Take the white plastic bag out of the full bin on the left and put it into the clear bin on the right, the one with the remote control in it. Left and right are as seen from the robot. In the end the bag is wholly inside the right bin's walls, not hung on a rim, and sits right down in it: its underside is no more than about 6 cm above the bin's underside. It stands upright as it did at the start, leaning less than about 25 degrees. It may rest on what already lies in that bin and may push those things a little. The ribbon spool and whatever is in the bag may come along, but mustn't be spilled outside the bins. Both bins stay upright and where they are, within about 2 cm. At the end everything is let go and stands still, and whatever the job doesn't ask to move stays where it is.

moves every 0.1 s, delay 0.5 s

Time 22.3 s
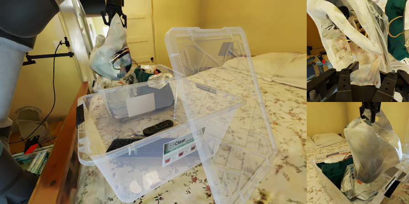C526 R447488447481598491596520517013

R502489484500496500490
R503488484500496500490
R501490488
R502492488500497500490
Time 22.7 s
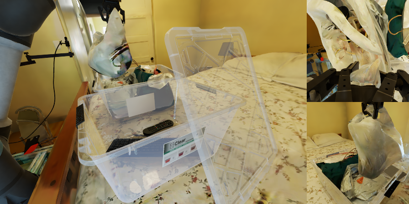C526 R447484444483598491596518521013

R504494487500496500490
R507493484500495501490
R506493483500495501490
R506493483500495501490
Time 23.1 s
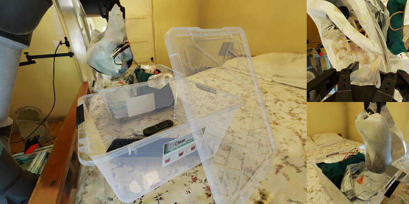C526 R448482439484598490595518526013

R506494484500495501490
R506493484500496501490
R506493485500496501490
R506493484499495501490
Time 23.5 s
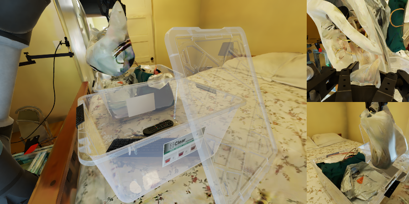C526 R451480435484598489593519530013

R507494485499494501490
R508495485499494501490
R508496485500494501490
R508497485500494501490
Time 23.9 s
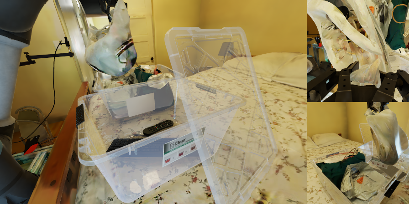C526 R453479430483598488591520536012

R508497484500494501490
R507496486499495501490
R507496486499494501490
R508497487499494501490
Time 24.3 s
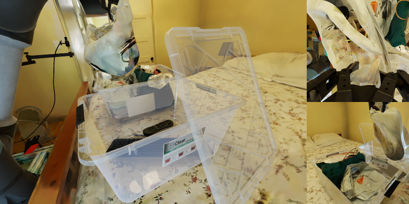C526 R457477425483597486588522542012

R510499486500492502490
R510499486499492502490
R510499486499492502490
R507499489499494501490
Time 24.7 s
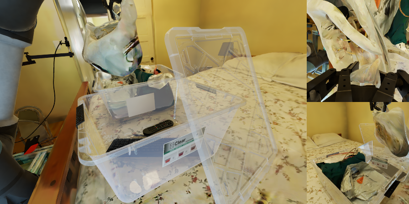C526 R460477420483597484584523548012

R508499489500494502490
R509500488499493502490
R511500487499491502490
R510501487499491501490
